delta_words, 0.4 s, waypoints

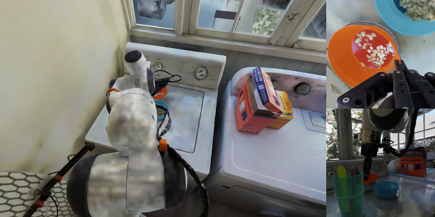R -97 673 591, 8 95 29, -77 24 -59, 3. Camera 769, -2 81 58, 100 3 0

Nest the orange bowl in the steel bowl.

R right 3 down 6 away 10 tipaway 1 tipright 2 open 21
